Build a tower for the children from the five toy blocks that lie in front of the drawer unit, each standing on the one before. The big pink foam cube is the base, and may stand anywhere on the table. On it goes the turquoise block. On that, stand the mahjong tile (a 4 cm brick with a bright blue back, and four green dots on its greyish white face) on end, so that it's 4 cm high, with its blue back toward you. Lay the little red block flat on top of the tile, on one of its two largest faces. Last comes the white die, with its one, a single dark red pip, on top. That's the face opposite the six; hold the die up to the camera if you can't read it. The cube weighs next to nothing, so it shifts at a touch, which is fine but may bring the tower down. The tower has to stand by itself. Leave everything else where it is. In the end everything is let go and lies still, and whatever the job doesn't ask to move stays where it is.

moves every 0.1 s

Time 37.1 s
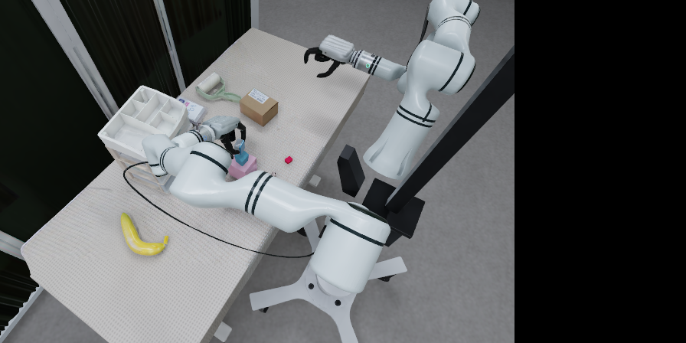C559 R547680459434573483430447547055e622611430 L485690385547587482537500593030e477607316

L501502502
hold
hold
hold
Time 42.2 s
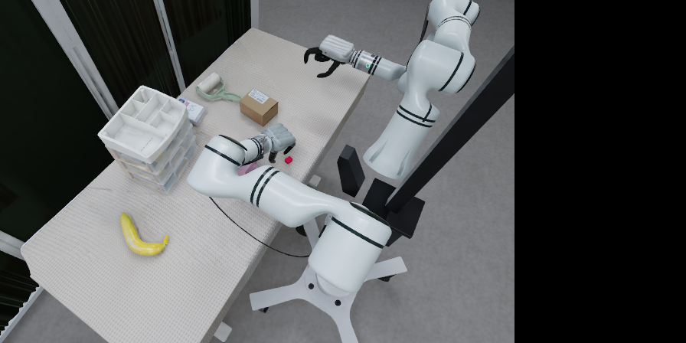C559 R547680459434573483430447547056e622611430 L516711390502600498577500564041e482612322

L500507502
L501507502501502501500
L501506502
L501503501
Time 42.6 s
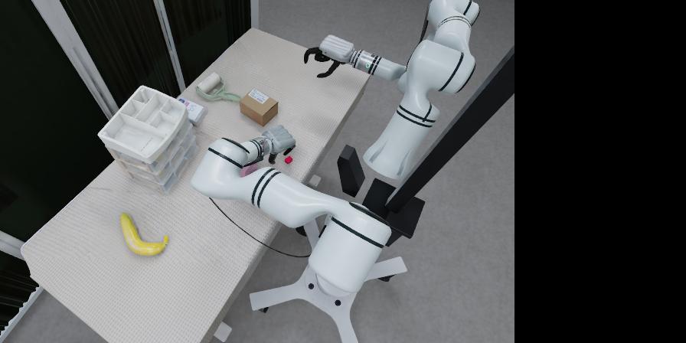C559 R547680459434573483430447547056e622611430 L517713391501600499578500563041e483615323

hold
hold
hold
L510505505
L520511510
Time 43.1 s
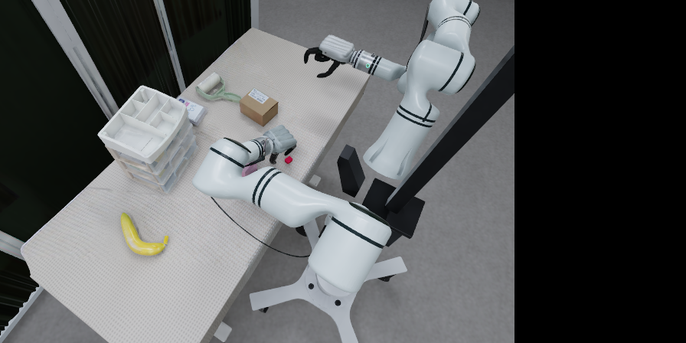C559 R547680459434573483430447547056e622611430 L519715392500600499578500562041e484616324

L525514512
L521514511
L511514507
L504515503
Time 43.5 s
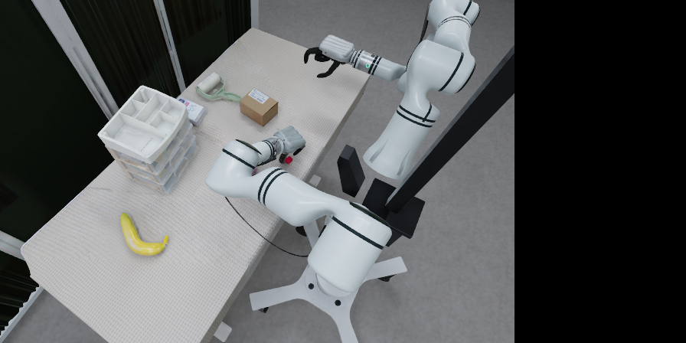C559 R547680459434573483430447547056e622611430 L526720395501600499578500562041e488622327

L500512501
L500509499
L500504500501500500472
L500502499501499501472
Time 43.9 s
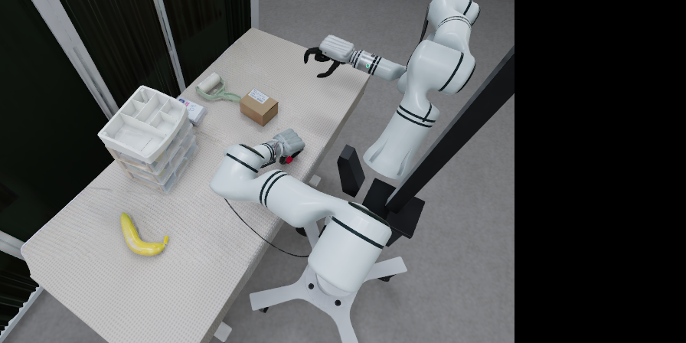C559 R547680459434573483430447547056e622611430 L526723395500600500578500562022e489625327

L500500499500499500492
L500500500499500499494
L499500501500500500494
L500500500500500501494
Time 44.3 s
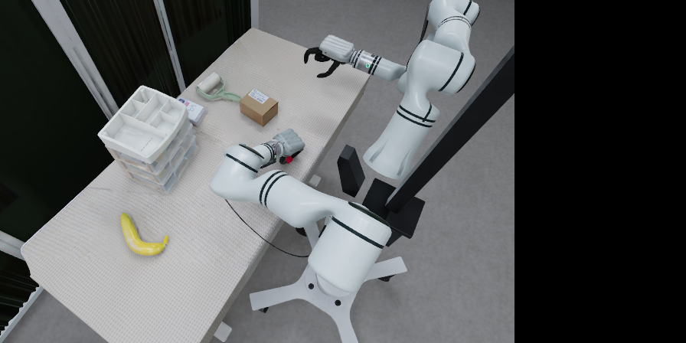C559 R547680459434573483430447547056e622611430 L526723395500600500578500562022e489624327

L501494499500500500504
L498488500
L497472495500497500500
L494460488500494500500
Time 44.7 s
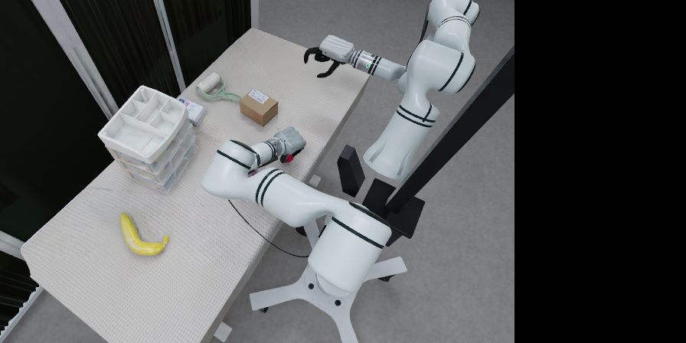C559 R547680459434573483430447547056e622611430 L525716393499600500577501564022e484618324

L489454479500491499500
L485455472500491499500
L474457477499491499500
L465459485499491499500
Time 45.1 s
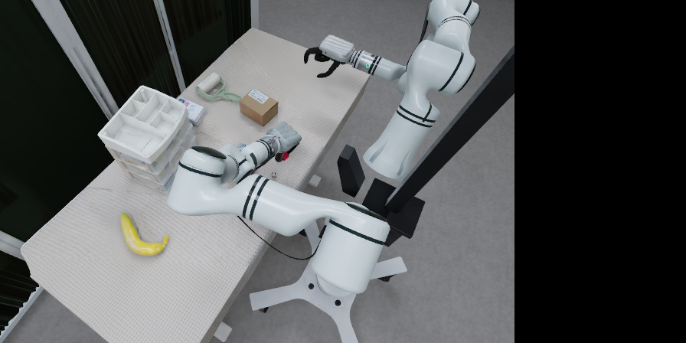C559 R547680459434573483430447547056e622611430 L517699384501600499569500573022e474603310

L455464495500491500500
L452469500501491500500
L456476504501493502500
L465482505501495502500
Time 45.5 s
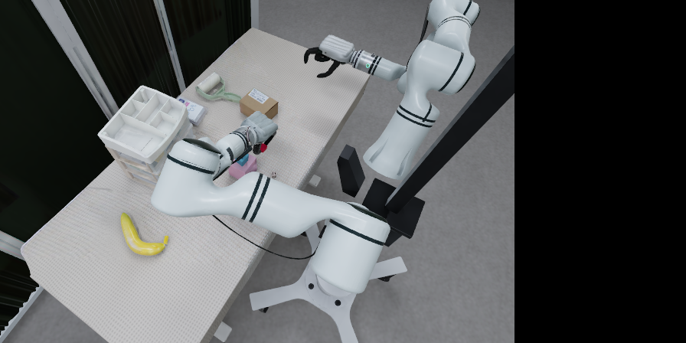C559 R547680459434573483430447547056e622611430 L500687384501600499560500580022e474591305

L473487504501496501500
L477489503500497500500
L486493502
L488497502501499501500
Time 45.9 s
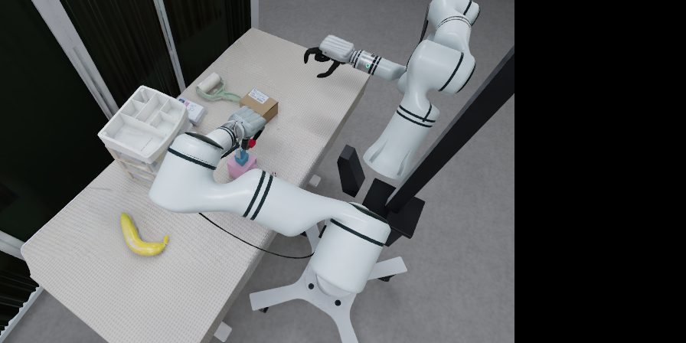C559 R547680459434573483430447547056e622611430 L493684385501600500557500582022e475588305

L488499502500498501500
L487499502
L490499502500498500500
L492499501
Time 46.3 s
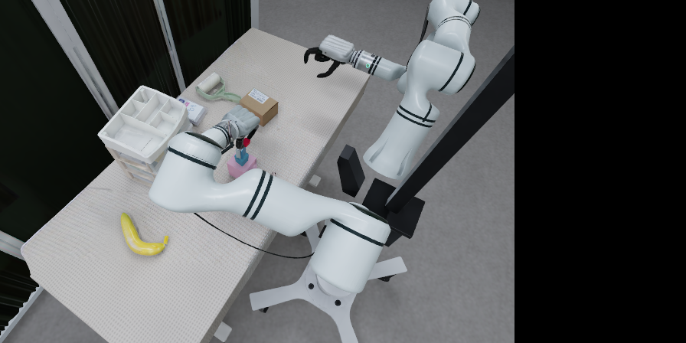C559 R547680459434573483430447547056e622611430 L489684385501600500555500584022e475588305

L493500501
L492500501500499500500
L493500501
L496500501
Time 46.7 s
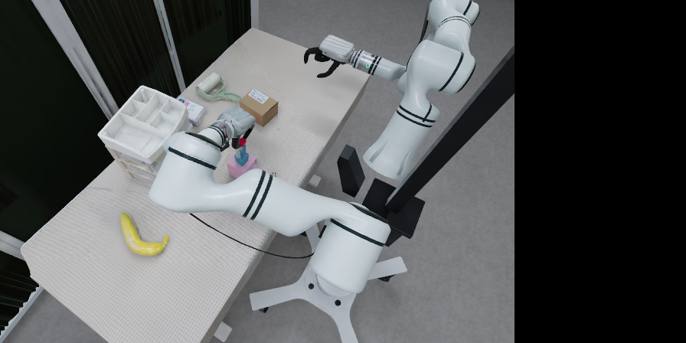C559 R547680459434573483430447547056e622611430 L486683385501600500553500585022e475588305

hold
hold
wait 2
L500503500
L499506500
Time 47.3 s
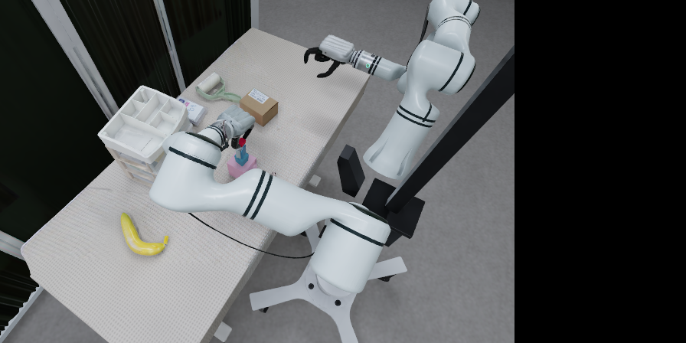C559 R547680459434573483430447547056e622611430 L486684386501600500554500584022e475588306

L499507499500499500500
L499506499
L500506500
L501506501
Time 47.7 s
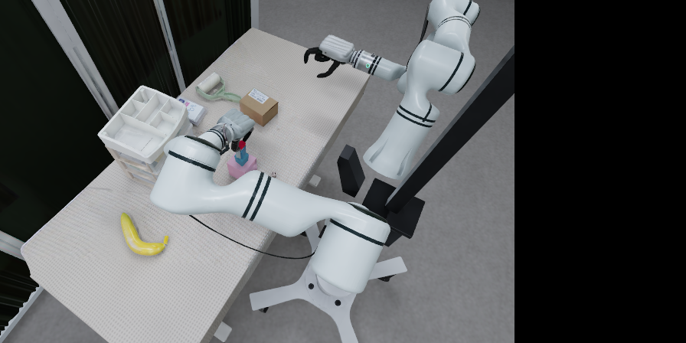C559 R547680459434573483430447547056e622611430 L486687385501600499553500585022e474590306

L500504501
L500502501
L500501501501500500527
L499500501501500500527
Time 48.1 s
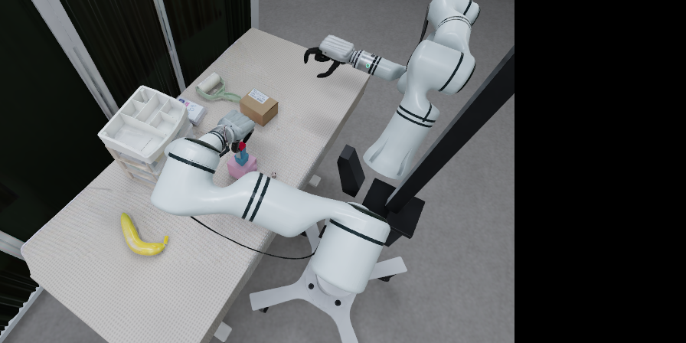C559 R547680459434573483430447547056e622611430 L486688385500600500553500585030e474592306

L500500501500499500515
L500499501500499500505
hold
hold
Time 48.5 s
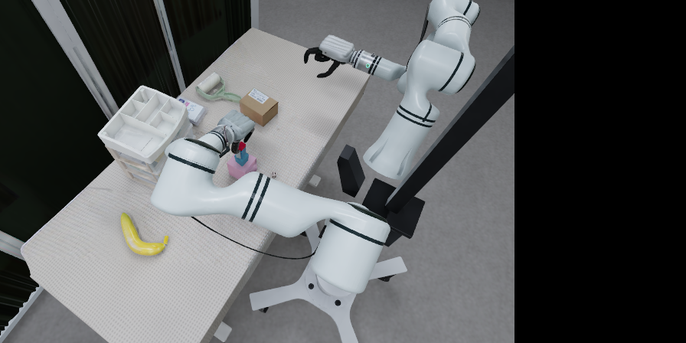C559 R547680459434573483430447547056e622611430 L486688385500600500553500585036e474591305

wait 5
L500492499
L500483499
L495479490501494498500
L490482478503488496500
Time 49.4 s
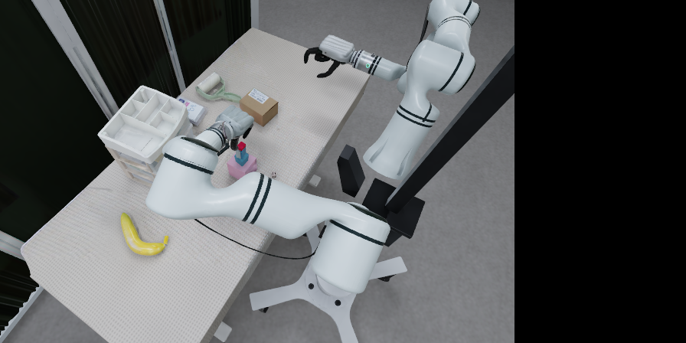C559 R547680459434573483430447547056e622611430 L484681383502600502548498588036e474587300

L486491469503485495500
L487496467503485494500
L491498476502489495500
L490498476503488495500
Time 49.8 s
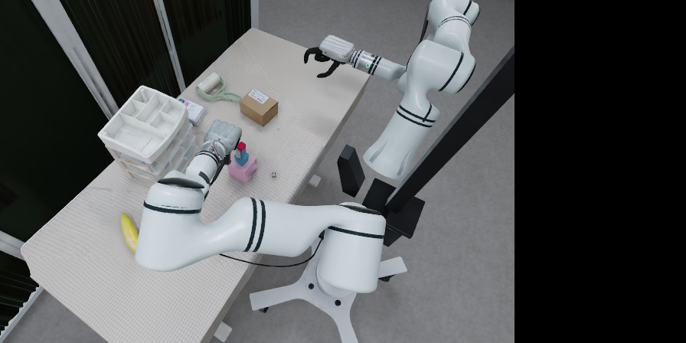C559 R547680459434573483430447547056e622611430 L479680371507600507531491595036e471586284

L488498472505487496500
L490500474503488496500
R496504490498498499473 L491499476503489496500
R492508480496495498473 L489498472505487495500
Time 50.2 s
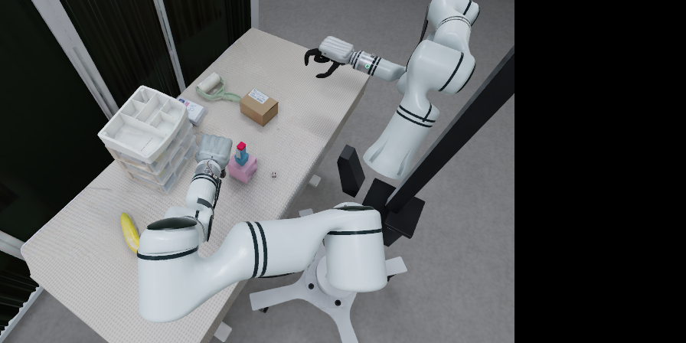C559 R546681457434573481428448547039e622611430 L474679360510598514514485598036e472588272

R492508480496494498488 L489500475504489496500
R492509478496493498500 L491499478504490497500
R489511471495491497500 L490499475504489497500
R488512469494491496500 L488501473504488497500
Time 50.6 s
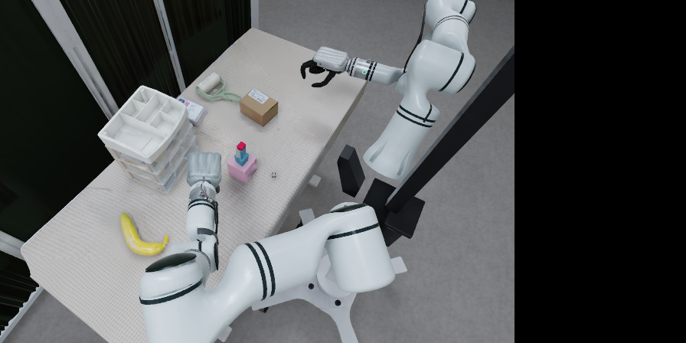C559 R542684447440574469422454542031e620611431 L470679350512597521497479598036e475590261

R488512470494491496500 L489501473504488498500
R488513469494490496500 L489501472505488498500
R487512469494490496500 L489501473505489497500
R487513468494490495500 L489501473505489498500
